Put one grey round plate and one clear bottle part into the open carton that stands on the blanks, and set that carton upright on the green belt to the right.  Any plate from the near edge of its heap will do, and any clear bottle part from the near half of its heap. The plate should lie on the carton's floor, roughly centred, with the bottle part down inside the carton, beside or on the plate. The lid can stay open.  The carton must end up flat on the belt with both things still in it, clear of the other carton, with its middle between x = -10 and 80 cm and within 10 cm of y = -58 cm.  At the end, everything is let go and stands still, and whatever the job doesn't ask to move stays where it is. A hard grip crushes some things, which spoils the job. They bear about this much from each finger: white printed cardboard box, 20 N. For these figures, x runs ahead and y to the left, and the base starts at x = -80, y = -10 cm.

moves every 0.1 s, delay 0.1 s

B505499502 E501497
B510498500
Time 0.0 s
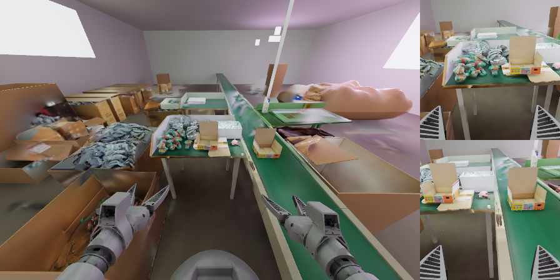C532 R572616323499538593600504500119e551559166 L444606329502532595600503497119e440558164 E500533

B515497500
B519496500
B521495500
B521495500
B521495500
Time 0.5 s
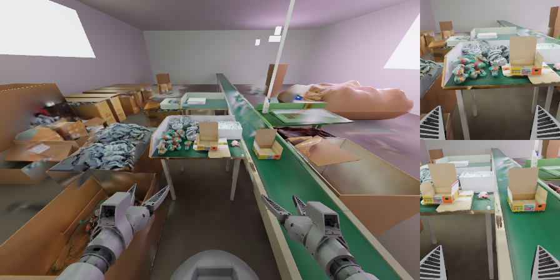C533 R570617325500538593600504499119e548560167 L442607332503532595600503496119e438559167 E500533

B521495500
B521494500
B522494500
B522494500
B522494500
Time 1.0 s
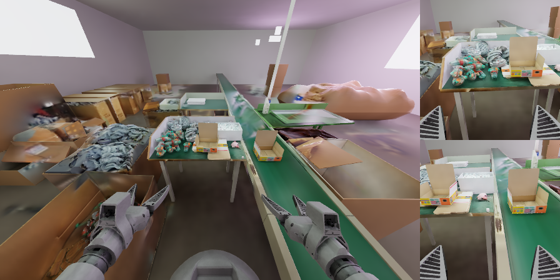C533 R571618325499538593600504500119e551561167 L444609331502532595600503497119e440561166 E500533

B522494500
B522494500
B521494500
B521494500
B521494500
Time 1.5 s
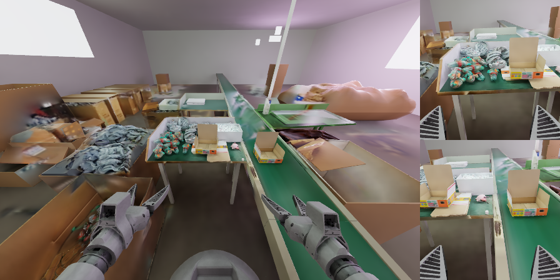C534 R569617323499538593600504500119e549560165 L441608329502532595600503497119e438559163 E500533

B521494500
B522494500
B522494500
B522494500
B522494500
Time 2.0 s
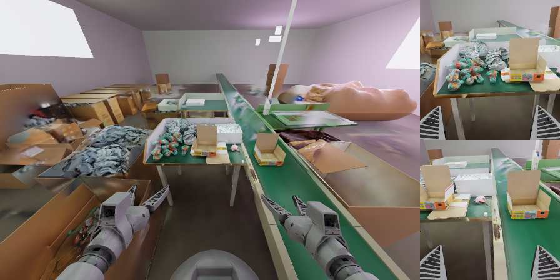C533 R569616325499538593600504500119e548559167 L441606331502532595600503497119e438558166 E500533

B522494500
B521494500
B521494500
B521494500
B521494500
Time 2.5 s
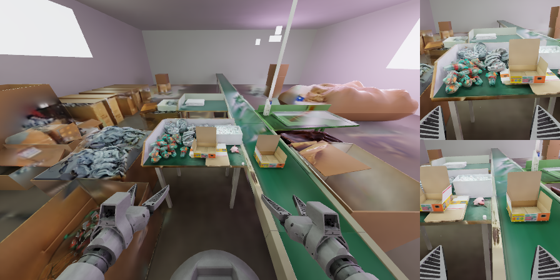C533 R570618325499538593600504499119e549561168 L442608332502532595600503496119e438560167 E500533

B522494500
B522494500
B522494500
B522494500
B522494500
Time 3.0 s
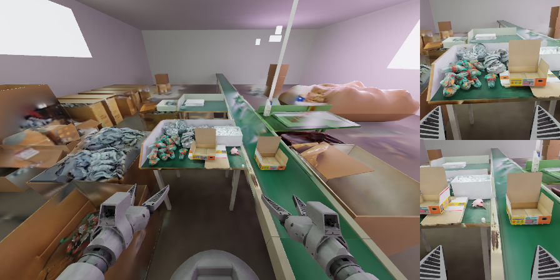C533 R570616325498538593600504500119e551559167 L442607330501532595600503497119e440558165 E500533

B521494500
B521494500
B521494500
B521494500
B522494500
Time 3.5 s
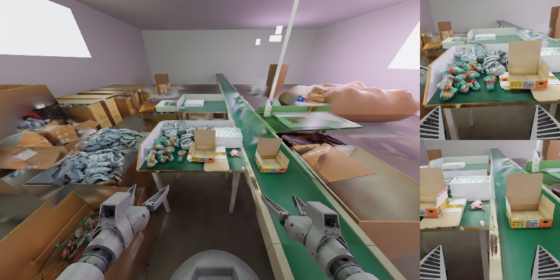C533 R570619327498538593600504501119e551562169 L442609332501532595600503498119e440561167 E500533

B522494500
B522495500
B522495500
B521494500
B521494500
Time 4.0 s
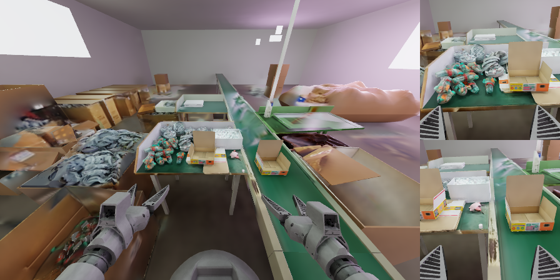C533 R571615325499538593600504500119e551558167 L443605331502532595600503497119e440557165 E500533

B521494500
B521494500
B522494500
B522494500
B522494500
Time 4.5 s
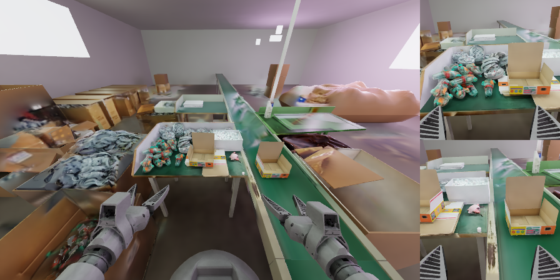C533 R571618322500538593600504498119e548561165 L443608331504532595600503495119e437560165 E500533

B522494500
B522494500
B521494500
B521494500
B521494500
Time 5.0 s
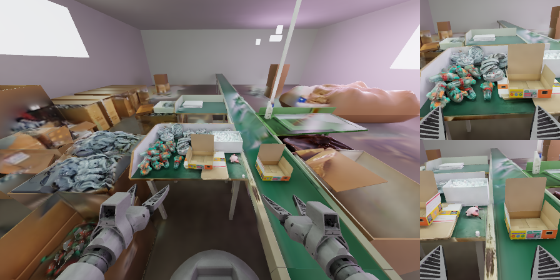C533 R571613324499538593600504500119e550556167 L443604331502532595600503497119e440556165 E500533

B521494500
B522494500
B522494500
B522494500
B522494500
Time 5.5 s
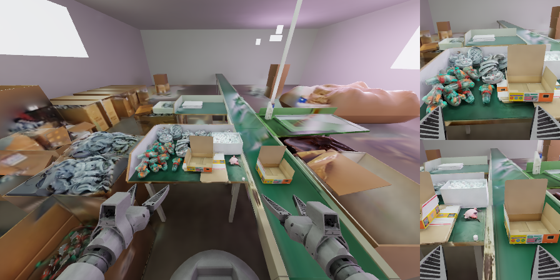C533 R571618325499538593600504499119e550561167 L443609331502532595600503497119e439561166 E500533

B522494500
B521494500
B521494500
B521494500
B521494500
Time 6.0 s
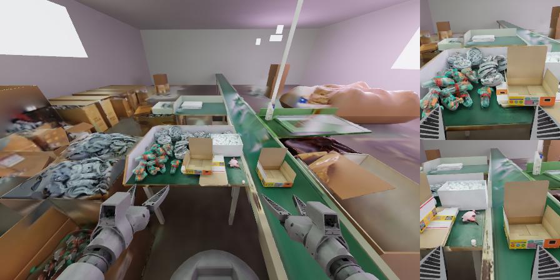C532 R570617324500538593600504499119e548560167 L442607332503532595600503496119e437559166 E500533

B522495500
B522495500
B522494500
B522494500
B522494500
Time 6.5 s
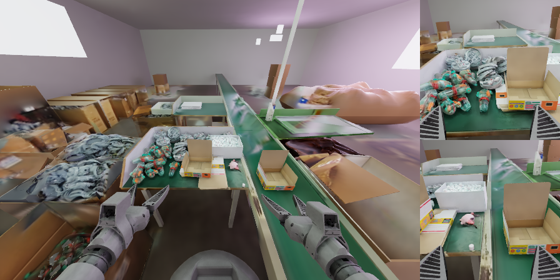C532 R567615325500538593600504499119e545558167 L439606332503532595600503496119e435558166 E500533

B522494500
B521494500
B521494500
B521494500
B521494500
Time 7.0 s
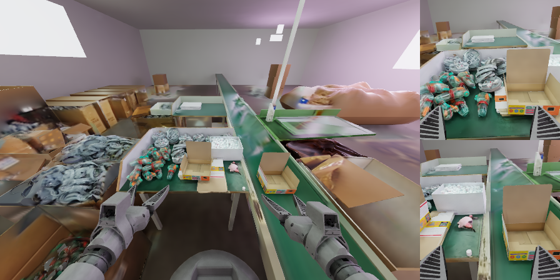C533 R573618326496538593600504503119e557561168 L445609329499532595600503500119e447561163 E500533

B522494500
B522494500
B522494500
B522494500
B522494500
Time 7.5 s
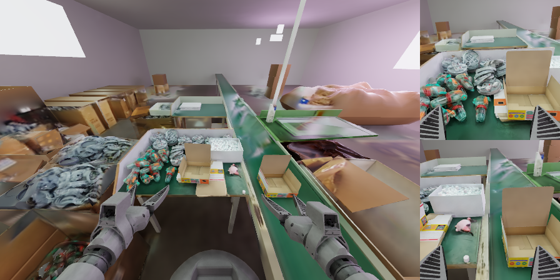C533 R571615325498538593600504500119e551558167 L443606330501532595600503497119e440557165 E500533

B521494500
B521494500
B521494500
B521494500
B522494500
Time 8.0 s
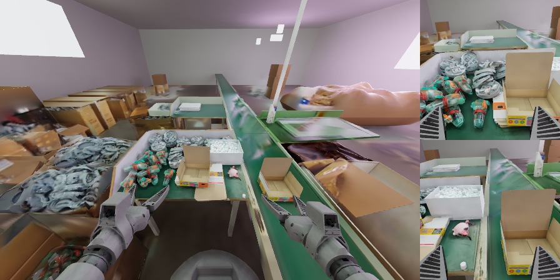C533 R572617323499538593600504500119e551560166 L444608330502532595600503497119e441560164 E500533

B522494500
B522494500
B522494500
B521494500
B521494500
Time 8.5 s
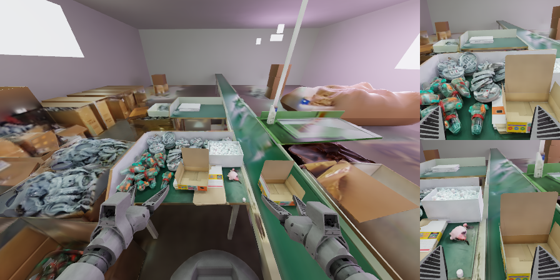C532 R570612328499538593600504500119e550555170 L442603333502532595600503497119e439555168 E500533

B521494500
B521495500
B522495500
B522495500
B522494500
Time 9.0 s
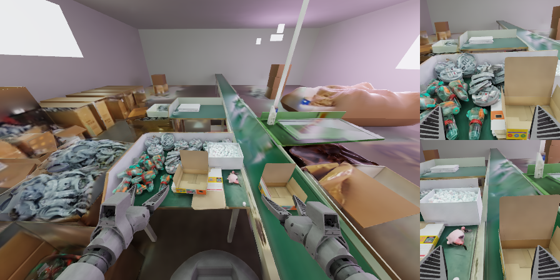C533 R573614323499538593600504500119e553557166 L445604329502532595600503497119e442556164 E500533

B522494500
B522494501
B522494500
B521494500
B521494500
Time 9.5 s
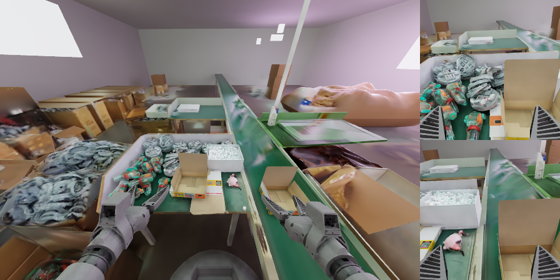C533 R572618325499538593600504499119e551561167 L445609332502532595600503496119e441561166 E500533

B521494500
B521494500
B522494500
B522494500
B522494500
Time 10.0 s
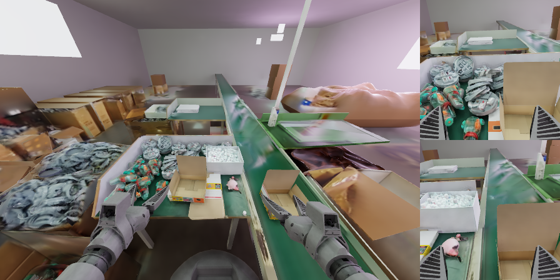C533 R574621326498538593600504501119e555564168 L446612331501532595600503498119e444564166 E500533

B522494500
B522494500
B517495500
B512496500
B507497500
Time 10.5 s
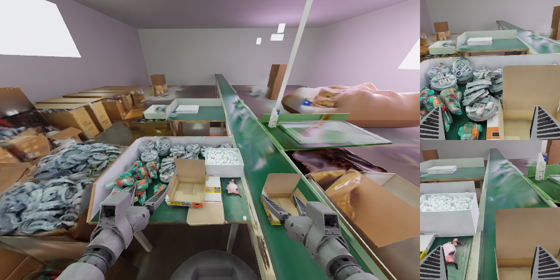C533 R569619323501538593600504497119e545562165 L441610332504532595600503495119e434562167 E500533

hold
hold
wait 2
L500499504500501498500
L501499507500502496500
L501496515500505492500
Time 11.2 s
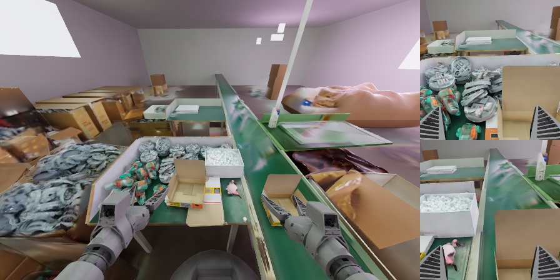C532 R570615325500538593600504498119e548558168 L443606334505532595600501494119e437560169 E500533

L502494522500507489500
L503491529501508487500
L503492533501509485500
L503492534501509484500
L503491535501509484500e473541547
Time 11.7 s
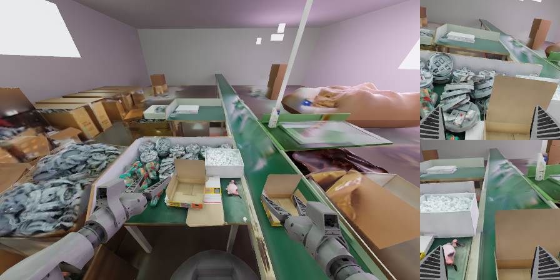C532 R570615325500538593600504498119e548558168 L444605345524530592596479482119e432577181 E500533

L503491535501509485500e471535550
L502492535501510485500
L503492537500510485500
L503492539499510486500
L502492526500506492500
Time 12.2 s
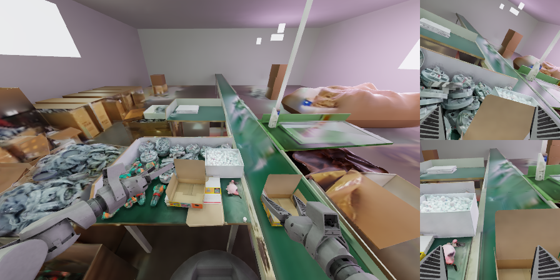C532 R570615325500538593600504498119e548558168 L446602361547521586582453467119e419592205 E500533

L503493526499506494500
L509496530496509493500
L508495533496509494500
L510494533495508499500
L514495534493508502500e468485557
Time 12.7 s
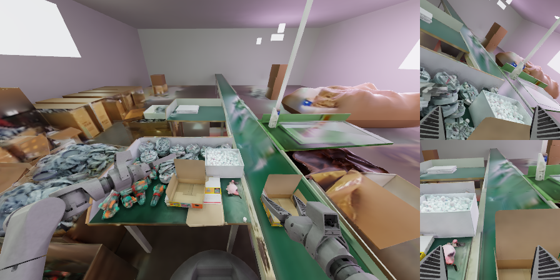C532 R570615325500538593600504498119e548558168 L450601374560520578571442461119e409595229 E500533

L512494531493507503500e468479551
L508498528492506509500
L513500527491507513500
L515496525491507514500
L513494523492505515500e474453552
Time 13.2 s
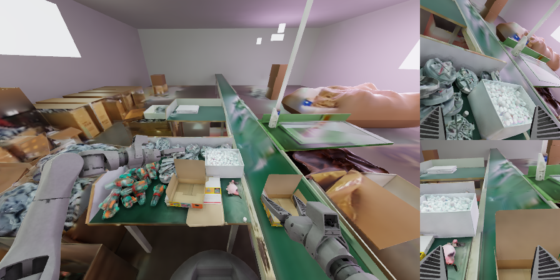C532 R570615325500538593600504498119e548558168 L459603387565540564573444461119e398586256 E500533

L507498521492503517500
L501499521492502517500
L503499520492502517500e491444549
L502498521493502517500e498444549
L500497523494500516500
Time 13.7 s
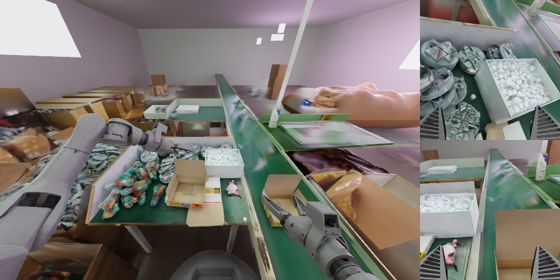C532 R570615325500538593600504498119e548558168 L468609393556568548583459463119e392563282 E500533

L503497522494500515500
L507505516492500515500e521457546
L506505516493499515500e526458543
L504509516494497515500
L506515512493497515500
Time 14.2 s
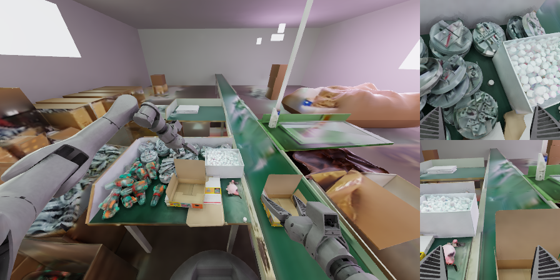C532 R570615325500538593600504498119e548558168 L470618398533588535592478468119e401543304 E500533

L506522505493495514500
L506521503495495511500e527478521
L503517503497495509500
L502511504498496506500
L502509503498497505500
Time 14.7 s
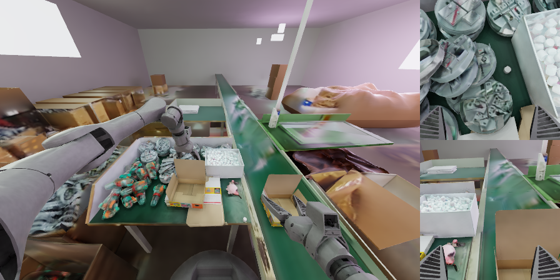C532 R570615325500538593600504498119e548558168 L471631398511596526597496476119e415534316 E500533

L501509501498497504500e516487509
L502506502499497503500
L502503504500498502500
L502505501499499502500
L501506500499499502500e512487505
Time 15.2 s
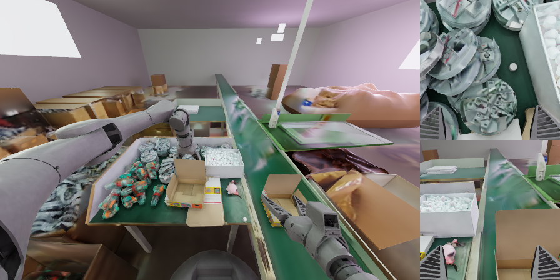C532 R570615325500538593600504498119e548558168 L471636398504597524598501479119e422530319 E500533

L501505499499499503500e512484505
L502497505501498502500
L503500503
L501503501
L500502500e507493502
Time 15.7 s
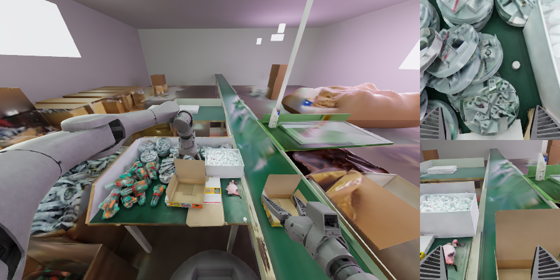C532 R570615325500538593600504498119e548558168 L471638398500597523598505481119e425527321 E500533

L500502499e506493502
L503495504
L502498502
hold
hold
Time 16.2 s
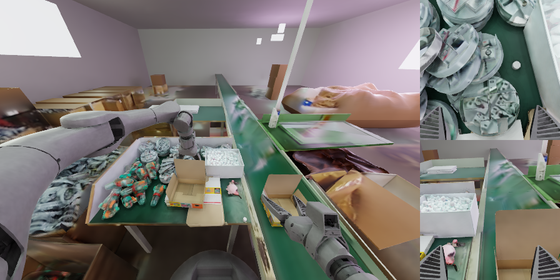C532 R570615325500538593600504498119e548558168 L471639398500597523598505481119e426525321 E500533

hold
L499512500
L499521501
L499525499499500501500e512503504
L500515499e512497503
L502505504
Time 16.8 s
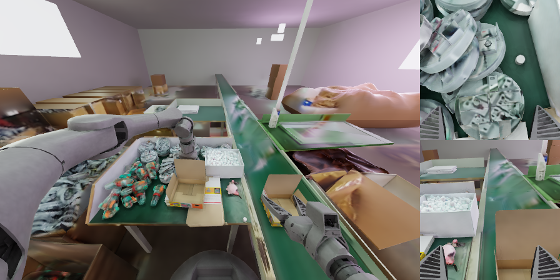C532 R570615325500538593600504498119e548558168 L470647397499598521598505481119e429527322 E500533

L502507504
L499511501
L499510499
L499508500e506497501
L499507500e507496502
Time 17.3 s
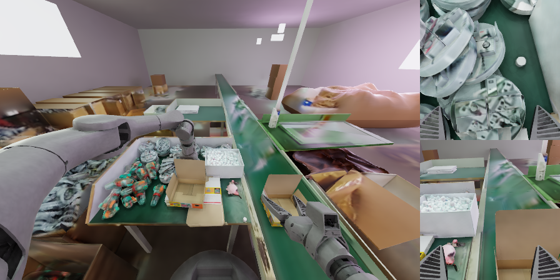C532 R570615325500538593600504498119e548558168 L470651398499598522598505481119e431528322 E500533

L502501504
L502503503
L500505502
L499504500
L499502499
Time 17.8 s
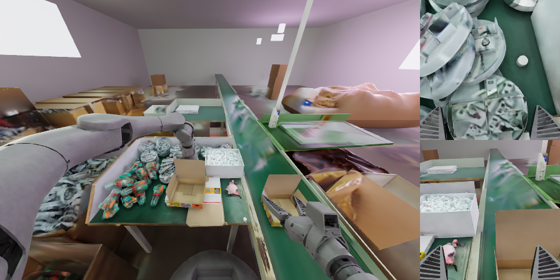C532 R570615325500538593600504498119e548558168 L470653399499598522598505481119e433527323 E500533

hold
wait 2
L499501500500500500494
L499501500500500500494
L499500500500500500488
L500500500500499500488
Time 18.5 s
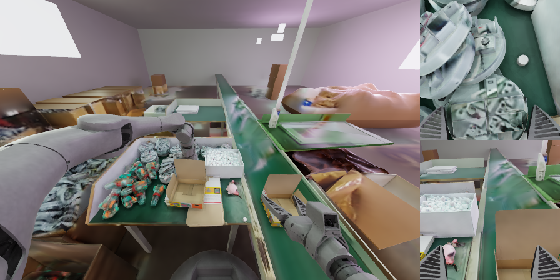C532 R570615325500538593600504498119e548558168 L470654399499598522598505481111e433528323 E500533

L500500500500500500488
L501500500500500500488
L501500500500500500494
L500500500500500500494
L503498492495500501494
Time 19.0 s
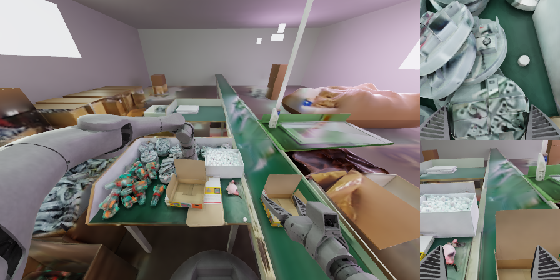C532 R570615325500538593600504498119e548558168 L470654399499597522598505481106e433527323 E500533

L506495484491499501504
L505473489495501501500
L501452501501502500500
L498439508504502498500
L496437509505502498500
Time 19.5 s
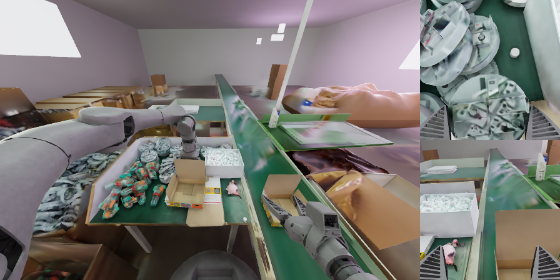C532 R570615325500538593600504498119e548559168 L472643395499599516598504480106e435522323 E500533

L496436510505502498500e483458489
L497436510505502498500e488456488
L498432512507502498500
L498434508506502498500
L497440494505502498500
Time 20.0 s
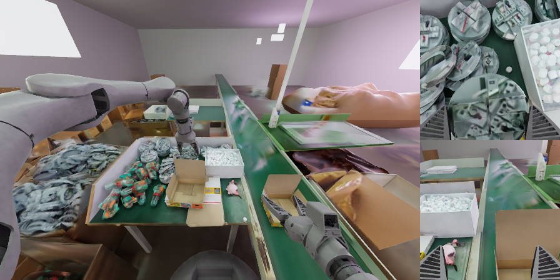C532 R570615325500538593600504498119e548559168 L471614398503597523597502478106e426505317 E500533

L498443482506502497500e470461471
L498462472505502496500e466467468
L500474470504501496500
L501484467502501497500
L499491479
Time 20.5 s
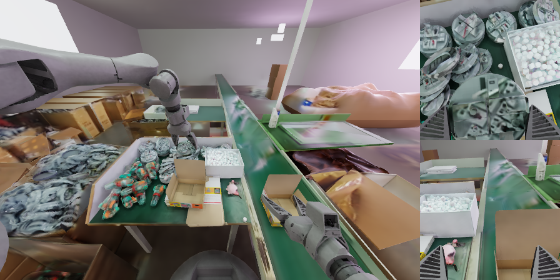C532 R570615325500538593600504498119e548559168 L470596385509595528597499474106e412492306 E500533

L499495478501500498500
L499498470501500497500e482487476
L500498463501500497500e481485472
L503489481503501498500
L502495480
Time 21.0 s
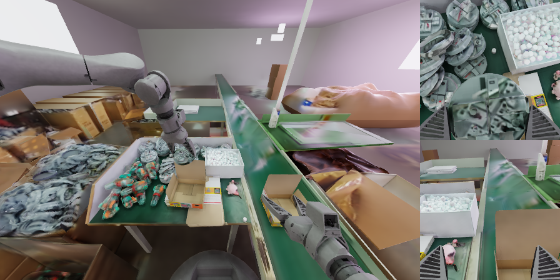C532 R570615325500538593600504498119e548558168 L470596371512595529596496473106e403488296 E500533

L500504471500499498500
L501506465e484496477
L501502478e493490483
L504505487502499499500
L503519485501498500500
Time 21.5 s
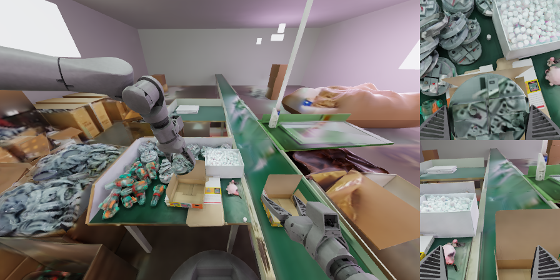C532 R570615325500538593600504498119e548558168 L470599358514595528596493474106e397487289 E500533

L503528479499497500500e500500500
L502518486e505492500
L504514498501498501500
L503525502500496502500
L503535497498496502500
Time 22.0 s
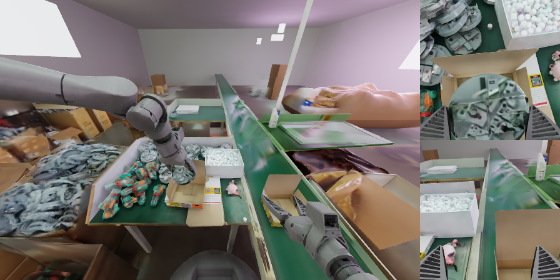C532 R570615325500538593600504498119e548558168 L471610353512595528598494479106e399487290 E500533

L502526496498497502500e519495516
L502521497499498502500e521491514
L503514503500498502500
L502515502
L501515500499498501500
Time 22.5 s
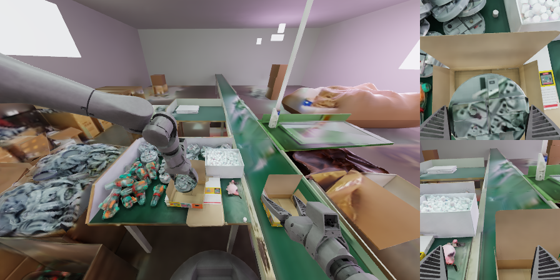C532 R570615325500538593600504498119e548558168 L472623352508596526599496485106e406487298 E500533

L501512500e515495509
L501509500e516492507
L501504503501499501500
L501503503
L500505501
